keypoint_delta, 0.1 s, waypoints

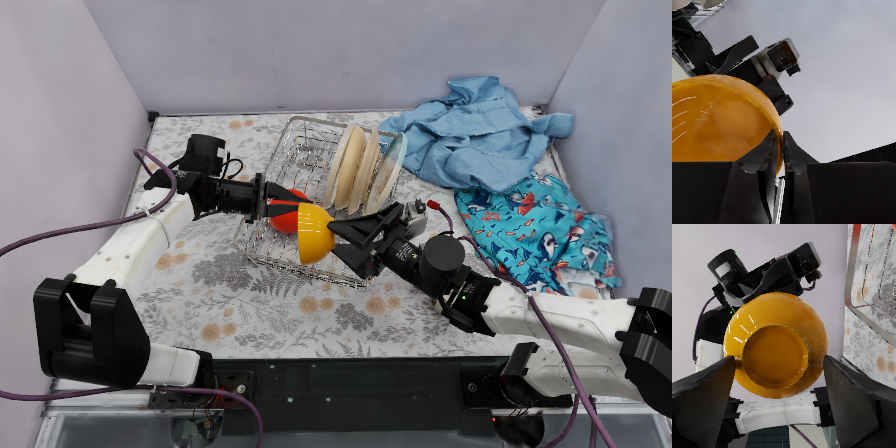R -10 608 342, -76 2 65, 1 100 -2, 74. L -69 586 392, 93 37 8, 12 -48 87, 5. Camera 849, -2 86 52, 100 2 0

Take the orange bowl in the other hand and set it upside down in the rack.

R499498499501533500498459503 L500499500500504495501499503
